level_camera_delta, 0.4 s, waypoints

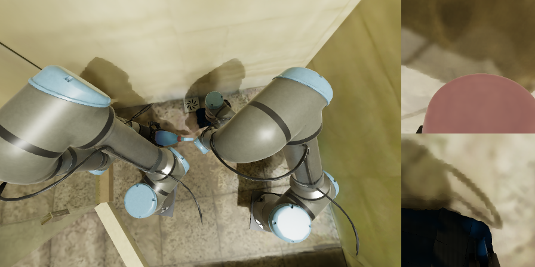R 6 1014 325, 0 100 0, 35 0 -93, 10. L -266 963 219, 55 84 -4, 7 0 100, 81. Camera 1059, -6 97 25, 100 6 0

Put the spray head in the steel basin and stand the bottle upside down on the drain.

R556507469500500500490 L502466507500500500461
